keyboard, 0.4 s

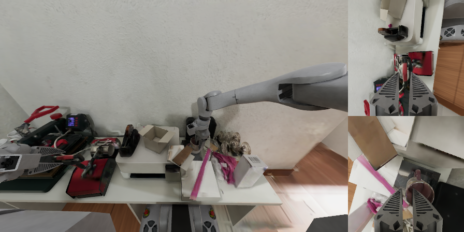R 164 573 495, 0 100 1, -32 -1 95, 33. L -490 386 277, -4 77 64, 5 64 -77, 36. Base. Camera 703, 0 54 84, 100 1 0

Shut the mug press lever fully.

R> r29 s5 q1 z8 L> a1 f15 w13
